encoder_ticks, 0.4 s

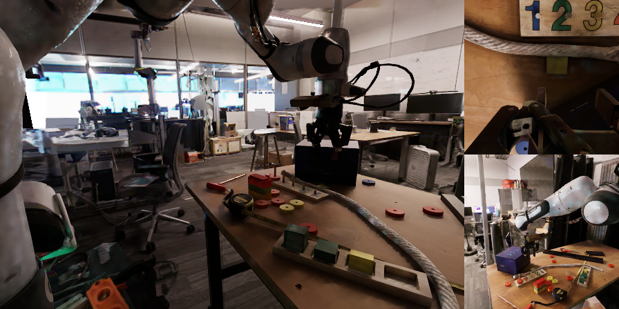R joints 17 41 -21 -77 16 115 3, 727 32 106, -3 1 -100, 15 99 1, 52. Camera 78 -308 255, 63 75 -20, 77 -64 -3
2246,2520,1810,1172,2226,3356,2079,52

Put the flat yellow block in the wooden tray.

2251,2527,1818,1097,2231,3459,2052,53
